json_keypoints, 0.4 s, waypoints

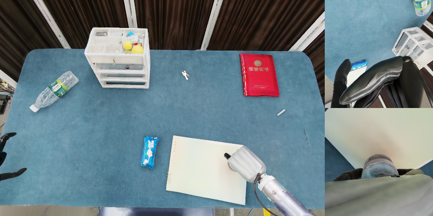R 335 -292 62, 7 -4 -100, 69 72 2, 57, tips -3 86 125, -14 132 142, -18 79 85, -37 77 79, -49 76 65. L 314 425 215, 52 -51 -69, 85 21 49, 102, tips 18 68 139, 24 157 142, 28 79 84, 40 79 69, 58 77 63. Camera 236 -16 862, 36 1 -93, 5 -100 0
{"right": {"points": [326.6, -287.0, 182.1, 308.9, -319.8, 61.8, 361.9, -264.6, 63.2], "thumb": [-3.4, 86.4, 124.6], "index": [-14.2, 132.3, 142.3], "middle": [-18.4, 78.9, 85.3], "ring": [-36.9, 77.0, 79.0], "little": [-48.7, 75.9, 65.0]}, "left": {"points": [251.6, 485.6, 297.2, 366.0, 437.9, 244.6, 262.7, 411.7, 185.2], "thumb": [18.2, 68.0, 138.6], "index": [23.9, 156.6, 141.6], "middle": [27.6, 79.2, 83.6], "ring": [39.7, 79.4, 68.6], "little": [58.1, 77.1, 63.2]}}

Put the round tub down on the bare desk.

{"right": {"points": [297.5, -374.8, 174.5, 282.2, -400.5, 54.4, 329.7, -363.2, 55.6], "thumb": [-3.4, 86.2, 124.8], "index": [-14.1, 132.4, 142.3]}}
